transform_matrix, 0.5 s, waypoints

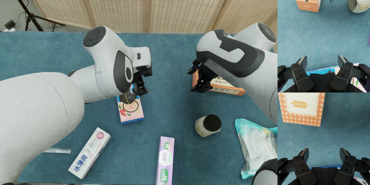R 583 -242 111, -2 37 -93, -100 -6 0, 66. L 561 -52 136, 3 -42 -91, -100 -7 -1, 67. Camera 240 -29 852, 36 0 -93, 2 -100 1
right matrix: 0.053 -0.998 -0.021 0.583 -0.925 -0.057 0.375 -0.242 -0.375 -0.001 -0.927 0.111; gripper: 0.066
left matrix: 0.062 -0.997 0.035 0.561 -0.905 -0.071 -0.420 -0.052 0.422 -0.006 -0.907 0.136; gripper: 0.067

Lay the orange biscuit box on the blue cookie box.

right matrix: -0.004 -1.000 -0.023 0.585 -0.945 -0.004 0.327 -0.345 -0.327 0.023 -0.945 0.123; gripper: 0.059
left matrix: 0.003 -1.000 0.003 0.598 -0.920 -0.004 -0.393 -0.105 0.393 -0.001 -0.920 0.131; gripper: 0.061
